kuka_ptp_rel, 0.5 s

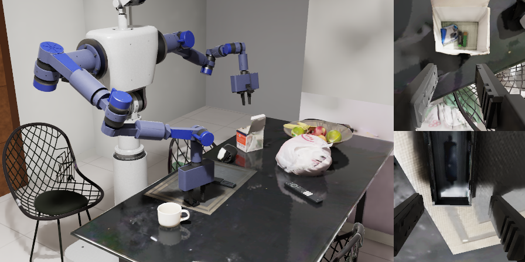R joints -24 85 -3 -64 70 75 -100, 465 -120 34, 0 1 -100, 31 95 1, 50. L joints 77 26 -77 -123 -67 93 -10, 310 568 240, 18 -9 -98, -43 -90 0, 29. Camera 1347 -1410 891, -53 78 -34, 83 56 0

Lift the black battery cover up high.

R: PTP_REL {A1 -0.20, A2 -0.31, A3 -0.20, A4 0.05, A5 -0.05, A6 -0.42, A7 -0.26}
R: GRIP(50.0)
L: GRIP(29.9)
